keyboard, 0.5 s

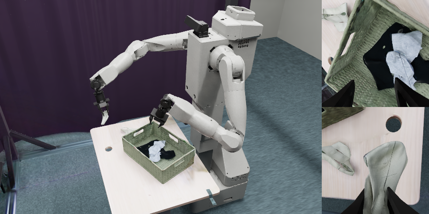R -359 1125 1563, 25 93 -27, -93 15 -35, 25. L -37 1116 1444, -34 93 16, 89 37 -26, 51. Camera 1302, 0 56 83, 100 0 0

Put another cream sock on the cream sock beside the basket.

R> x25 L> d10 s12 e2 l2
